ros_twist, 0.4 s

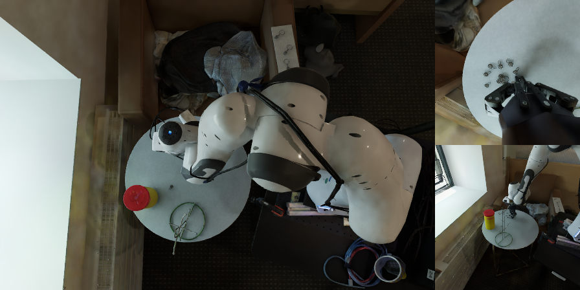R 537 7 -71, 0 0 -100, -84 54 1, 11. Camera 370 111 1011, 4 -15 -99, -96 -29 0

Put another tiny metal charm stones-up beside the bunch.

twist: {linear: {x: 0.001, y: 0.001, z: 0.001}, angular: {x: 0.00, y: 0.00, z: 0.00}}
gripper: {position: 0.000}
